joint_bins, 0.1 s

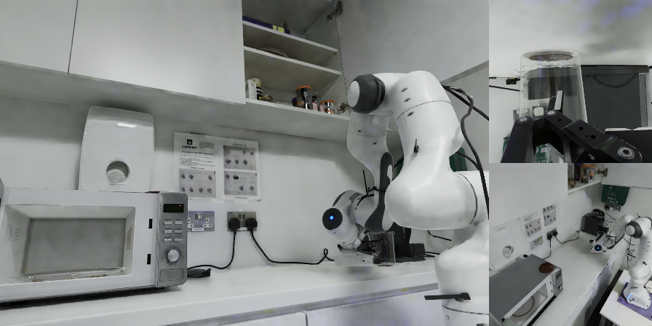R joints -23 9 3 -135 -121 135 147, 550 -307 51, 46 -81 -37, 87 49 0, 88. Camera -349 605 119, 88 -40 26, -40 -91 -4

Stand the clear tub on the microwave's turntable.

127 123 126 121 124 129 132 255
